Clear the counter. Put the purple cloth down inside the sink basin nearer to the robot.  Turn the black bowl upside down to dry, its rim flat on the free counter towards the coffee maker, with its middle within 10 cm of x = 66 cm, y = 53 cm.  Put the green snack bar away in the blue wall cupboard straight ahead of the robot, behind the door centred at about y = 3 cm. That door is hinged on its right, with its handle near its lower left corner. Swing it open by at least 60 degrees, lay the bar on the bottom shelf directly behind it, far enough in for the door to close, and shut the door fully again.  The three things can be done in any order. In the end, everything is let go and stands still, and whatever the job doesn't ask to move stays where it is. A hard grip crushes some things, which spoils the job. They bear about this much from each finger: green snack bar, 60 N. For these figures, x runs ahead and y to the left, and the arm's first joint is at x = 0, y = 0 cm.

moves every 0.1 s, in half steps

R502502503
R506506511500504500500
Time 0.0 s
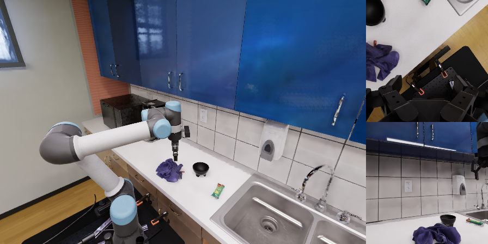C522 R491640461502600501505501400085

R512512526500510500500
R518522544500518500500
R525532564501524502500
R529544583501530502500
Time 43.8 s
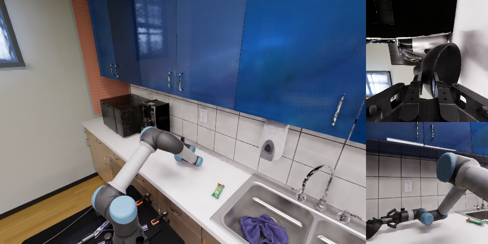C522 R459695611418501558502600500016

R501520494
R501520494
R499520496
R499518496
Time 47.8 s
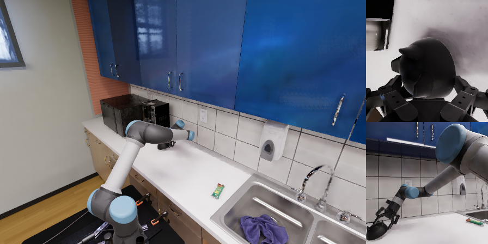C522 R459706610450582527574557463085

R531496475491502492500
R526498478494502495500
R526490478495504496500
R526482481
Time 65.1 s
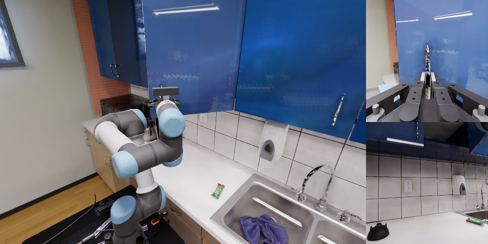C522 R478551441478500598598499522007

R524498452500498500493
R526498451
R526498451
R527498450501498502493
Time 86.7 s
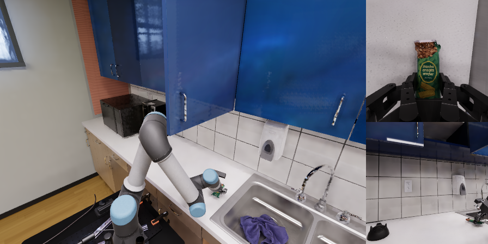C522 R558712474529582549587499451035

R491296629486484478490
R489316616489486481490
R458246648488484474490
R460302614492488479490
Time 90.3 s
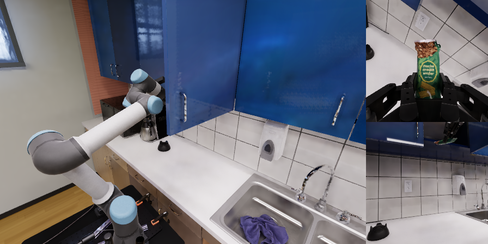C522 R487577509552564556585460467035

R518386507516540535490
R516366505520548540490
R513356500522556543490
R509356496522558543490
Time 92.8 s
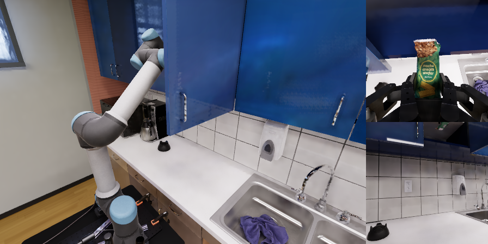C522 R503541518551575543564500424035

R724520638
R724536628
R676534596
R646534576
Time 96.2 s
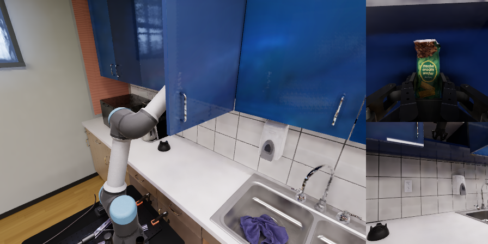C522 R538552538551574543564500423035

hold
hold
hold
hold
R498500501500500500534
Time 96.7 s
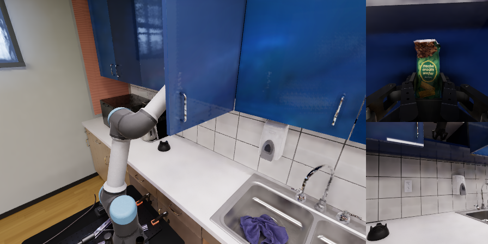C522 R537552538551574543564500423035

R500498500500500500534
R500498500500500500534
R500498500500500500534
R497488500500500500533
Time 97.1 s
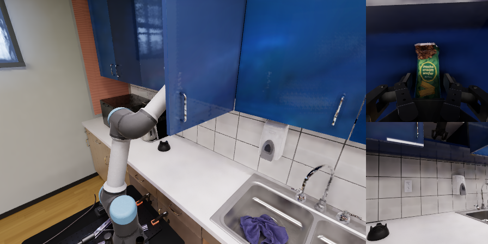C522 R537552538551575543564500423060

R496478498500500500517
R491470494
R488464491
R491470492
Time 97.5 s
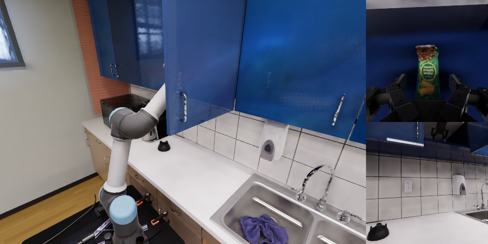C522 R536548537551574543564500423069

R494480495
R498490497
hold
hold
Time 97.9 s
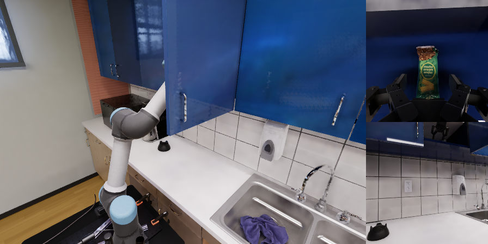C522 R535546536551574543564500423069

hold
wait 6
R486496495
R446488478
R390478452
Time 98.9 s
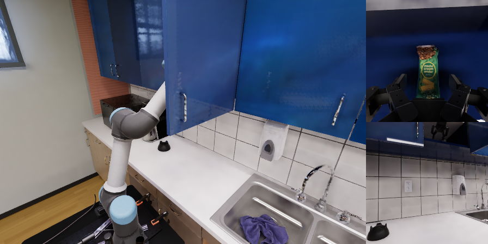C522 R534546536551575543564500423069

R329474420
R281478389
R317486404
R307498387
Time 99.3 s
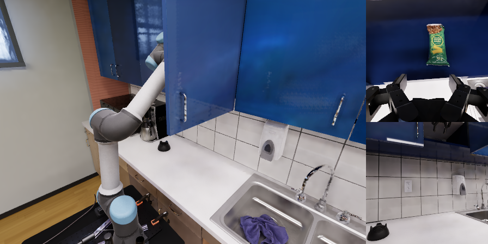C522 R512543526551575543564500423069

R311512379
R319520377
R350524395
R396520423
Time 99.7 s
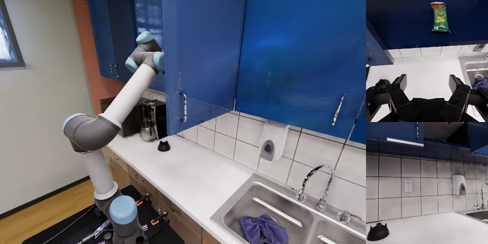C522 R492545512551575543564500423069

R437514452
R465508473
R482504486
R490502493
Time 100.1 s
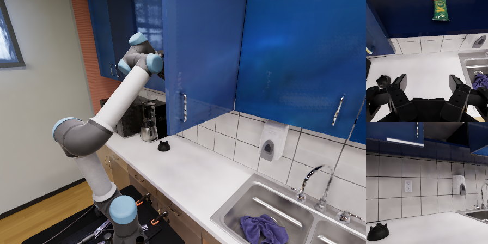C522 R486546508551575543564500423069

R495500496
hold
hold
hold
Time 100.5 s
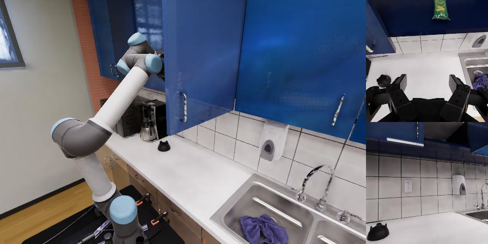C522 R485546507551574543564500423069

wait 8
R501502502
R509512506502498499500
R522524513504498499500
R537542520507498500500
R553560525510498500500
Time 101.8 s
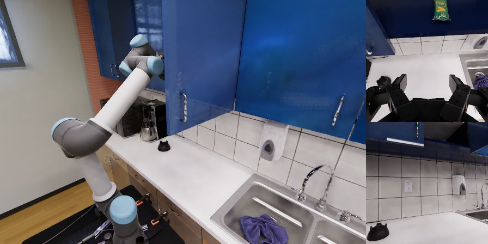C522 R488549509551574545565501424069

R569578529512498499500
R581596529514496499500
R592614527518496497500
R600630521519494496500
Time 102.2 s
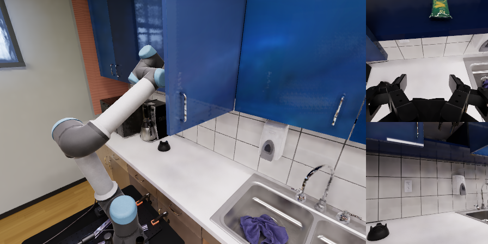C522 R497559513551571549566505425069

R603646511521494492500
R602660499523492491500
R596672486523492488500
R589682472522492486500
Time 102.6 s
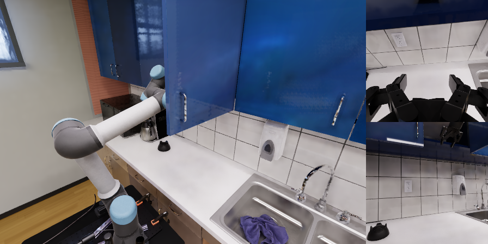C522 R510578514551564557568510428069

R575688457522492483500
R560690446521492482500
R540690436522492479500
R519688429519492476500
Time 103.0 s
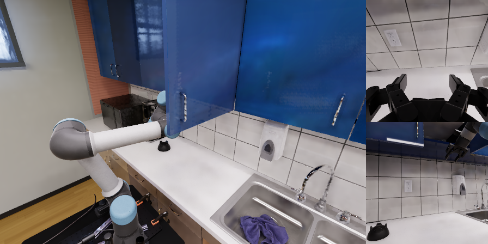C522 R519600508554554565572511431069

R500684423518492474500
R482676421515492474500
R464666425514492475500
R450652430511492474500
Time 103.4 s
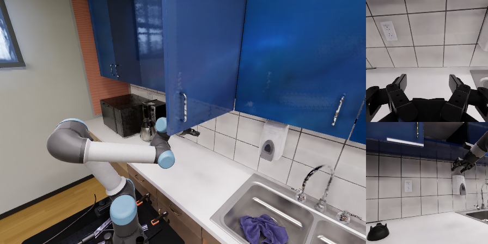C522 R518621499557544570575508434069

R440638435509494476500
R434622444508494477500
R433606453507496480500
R437588462507496482500
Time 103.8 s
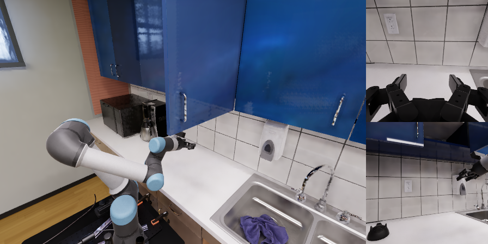C522 R511636492559535573577503436069

R446570470505496486500
R457550479503498490500
R470532487501498494500
R482520493
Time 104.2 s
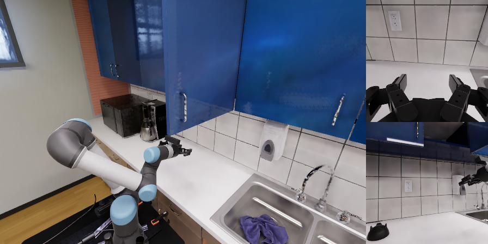C522 R506643489559531574578500437069

R490510497
R494506499
R494504499
R496504501
R497504500
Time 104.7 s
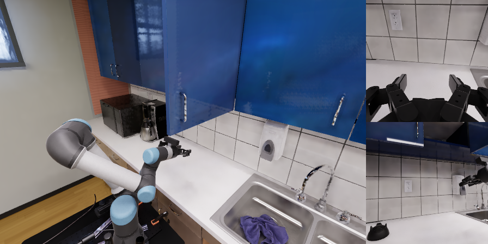C522 R505644489559531574578500437069

hold
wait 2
R504494502502500499500
R517478502506498498500
R538454504512494496500
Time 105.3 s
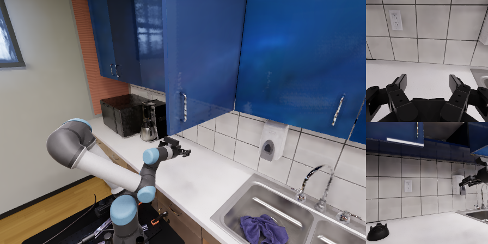C522 R506643489559530575578500438069

R564428505518490494500
R588402502524486492500
R611382495528482491500
R627370480532476489500
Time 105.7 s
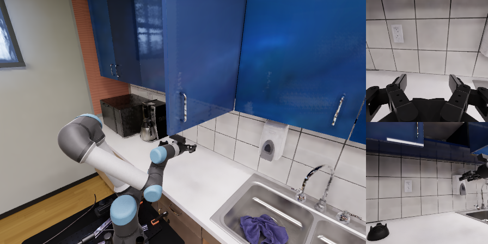C522 R515633489556522580581504442069

R637368463530472487500
R642374440529468486500
R640388416526466485500
R631408395522464486500
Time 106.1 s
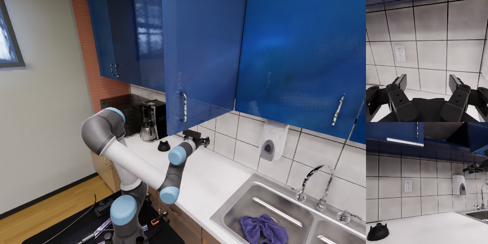C522 R531618484546508588588506453069

R619432375516464485500
R604456361512464486500
R585478352506466488500
R568496353503468490500
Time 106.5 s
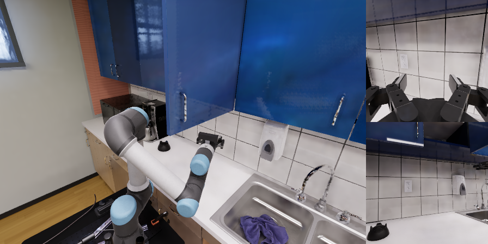C522 R544611469532500595595503468069

R552510362500472493500
R538518380498476494500
R525518409498482497500
R515514439499488498500
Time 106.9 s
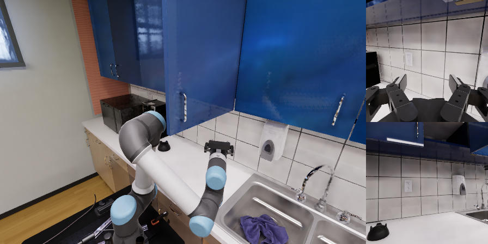C522 R549612454522500597597500478069

R510508463499494498500
R506504481
R504502489
R504500495
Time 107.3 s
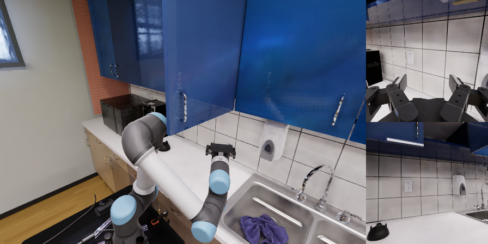C522 R550613451521500598598500479069

R505500496
R503500498
hold
hold
